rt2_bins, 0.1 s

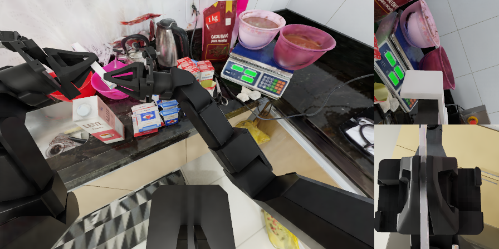R 451 197 306, -18 95 27, 21 31 -93, 18. L 484 233 336, 73 -68 -5, -21 -30 93, 4. Base. Camera 218 25 503, 50 0 -87, -1 -100 0

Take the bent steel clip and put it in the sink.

0 126 131 123 125 129 131 123 128 128 128 128 128 129 255 128 128 128
